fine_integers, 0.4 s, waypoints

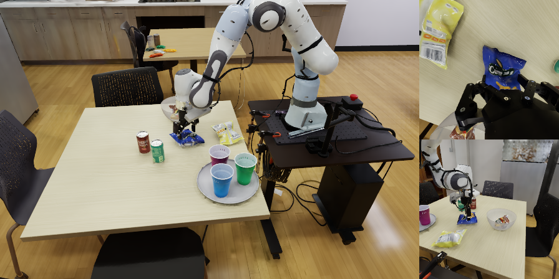R 571 -15 36, 0 -1 -100, 78 62 0, 87. Camera 578 1133 859, -9 -80 -60, -99 11 0
57107,-1521,3623,13611,28285,-101,8680

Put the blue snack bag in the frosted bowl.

57478,-1539,3197,13588,28299,-29,8680
